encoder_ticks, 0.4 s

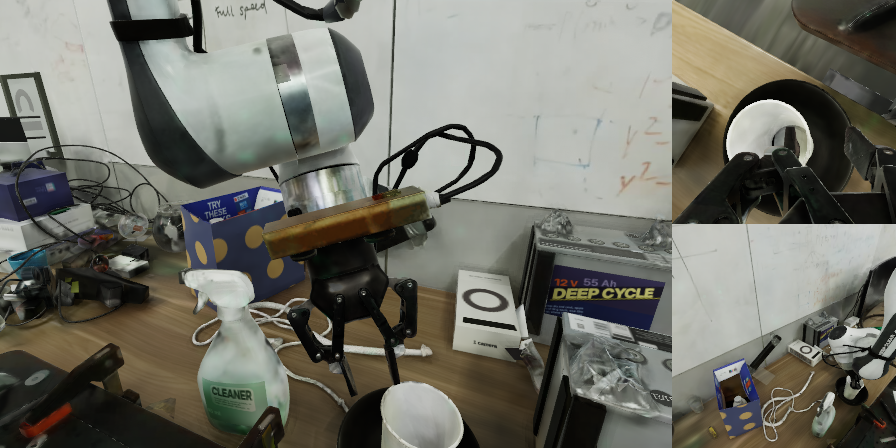R joints -23 7 3 -156 -54 147 0, 296 -170 189, -25 -38 -89, -53 82 -21, 38. Camera 22 -267 468, 84 42 -35, 44 -90 -2
1790,2127,2080,268,1431,3716,2046,38

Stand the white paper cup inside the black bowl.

1802,1980,2108,228,1565,3638,1922,38
